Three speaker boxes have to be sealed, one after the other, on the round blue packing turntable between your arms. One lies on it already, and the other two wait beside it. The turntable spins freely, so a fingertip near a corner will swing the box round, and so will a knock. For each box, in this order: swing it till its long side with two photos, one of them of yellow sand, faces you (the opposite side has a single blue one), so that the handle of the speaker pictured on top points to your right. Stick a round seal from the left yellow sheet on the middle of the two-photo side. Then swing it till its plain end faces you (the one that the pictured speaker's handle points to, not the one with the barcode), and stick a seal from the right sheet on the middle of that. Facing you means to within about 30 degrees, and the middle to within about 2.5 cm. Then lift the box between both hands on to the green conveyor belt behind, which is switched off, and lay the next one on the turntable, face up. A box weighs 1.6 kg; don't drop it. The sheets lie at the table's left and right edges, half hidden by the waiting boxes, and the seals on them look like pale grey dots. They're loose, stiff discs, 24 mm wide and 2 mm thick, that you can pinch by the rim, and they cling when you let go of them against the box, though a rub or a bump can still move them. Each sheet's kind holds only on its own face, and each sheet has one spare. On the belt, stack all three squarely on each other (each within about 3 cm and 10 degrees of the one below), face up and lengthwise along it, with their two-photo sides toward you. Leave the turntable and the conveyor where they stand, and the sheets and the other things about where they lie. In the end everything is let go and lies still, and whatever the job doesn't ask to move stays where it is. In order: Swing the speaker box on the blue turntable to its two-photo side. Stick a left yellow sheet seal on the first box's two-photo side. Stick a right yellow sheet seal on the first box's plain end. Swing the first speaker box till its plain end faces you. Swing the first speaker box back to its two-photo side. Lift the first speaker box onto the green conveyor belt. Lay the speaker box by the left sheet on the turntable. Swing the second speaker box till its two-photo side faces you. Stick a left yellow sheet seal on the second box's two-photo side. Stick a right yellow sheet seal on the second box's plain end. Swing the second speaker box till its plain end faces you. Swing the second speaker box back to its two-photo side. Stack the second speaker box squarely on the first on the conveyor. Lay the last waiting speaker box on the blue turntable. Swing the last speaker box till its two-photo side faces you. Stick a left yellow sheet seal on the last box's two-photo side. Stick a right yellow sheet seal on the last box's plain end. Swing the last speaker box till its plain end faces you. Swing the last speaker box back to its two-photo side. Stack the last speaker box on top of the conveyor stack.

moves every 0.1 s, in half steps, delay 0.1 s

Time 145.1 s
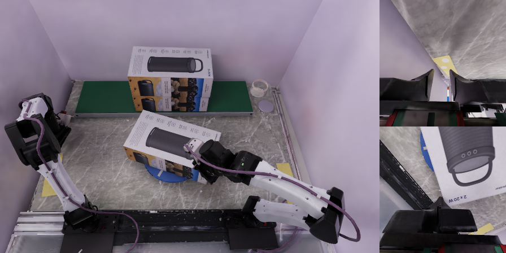C557 R524704331454582534557498582000 L367730363489598484597508479046

R498422475
R509454479496506495500
R516484487495506493500
R515492489496506495500
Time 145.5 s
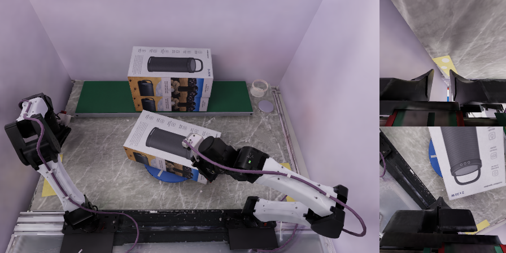C557 R521693328452580535557498582000 L367730363489598484597508479046

R510488494
R505486496
R504484494
R502484495
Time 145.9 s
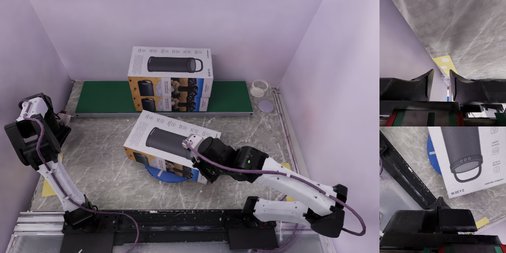C557 R523693328454582535558498581000 L367730362488598484597508479046

R503486497
R501490497
R502494499
R502496499
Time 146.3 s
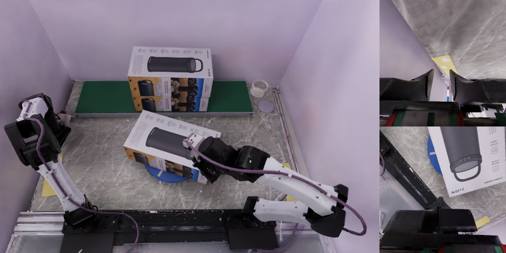C557 R523692327454582535559498581000 L367730362489598484597508479046

R500496500
hold
hold
R516498513499504498514 L501508497498498496500
R533498523498510496506 L502518495496498495500
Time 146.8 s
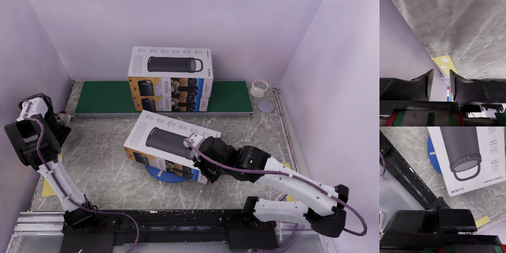C557 R523692327454581535559498581000 L367730362489598484597508479046

R581498542494524492508 L504536490491498493500
R622498557493536488500 L509554485485500489500
R652500547487544486510 L509566481480498489500
R663502527483544485508 L511576480477498486500
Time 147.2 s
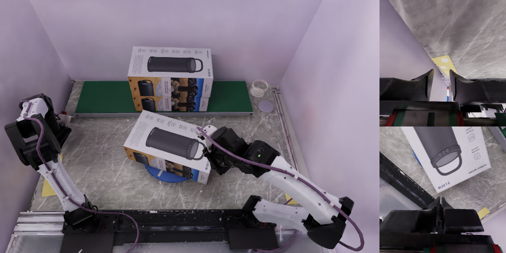C557 R536690336464583543574497567008 L367731362489598482597507479046

R659512502477538486512 L511570480479498487500
R651520488474534485508 L508558484483500490500
R644542492467522479511 L506540489488500492500
R640558502462512477507 L505530491491500495500
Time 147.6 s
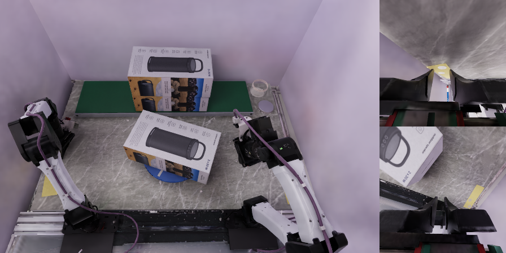C557 R563690340486588546592495538022 L368738360493597475598501478046

R644576507453502476511 L505526491493498494483
R649592509448496479507 L505526491493498494483
R652598486444490486510 L505526491493498494477
R655600465448488494506 L505526491493498494488
